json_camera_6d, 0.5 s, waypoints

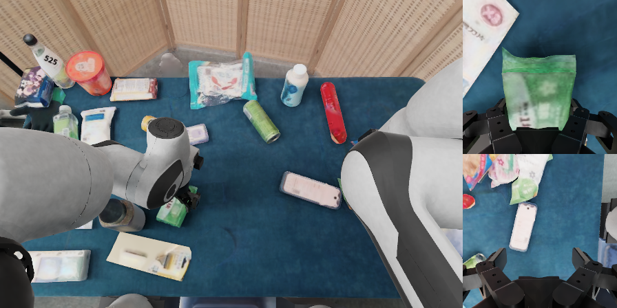R 261 55 569, 0 40 92, -7 91 -40, 85. L -156 142 809, -9 59 80, 92 35 -16, 64. Camera 839, 0 -38 -92
{"right": {"position": [0.261, 0.055, 0.569], "rotation": [0.998, 0.062, -0.028, -0.068, 0.914, -0.401], "gripper": 0.085}, "left": {"position": [-0.156, 0.142, 0.809], "rotation": [0.375, -0.724, 0.579, 0.923, 0.352, -0.157], "gripper": 0.064}}

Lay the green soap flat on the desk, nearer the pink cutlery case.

{"right": {"position": [0.261, 0.055, 0.569], "rotation": [0.998, 0.062, -0.028, -0.068, 0.914, -0.401], "gripper": 0.085}, "left": {"position": [-0.061, 0.167, 0.766], "rotation": [0.822, -0.367, 0.435, 0.523, 0.789, -0.323], "gripper": 0.024}}
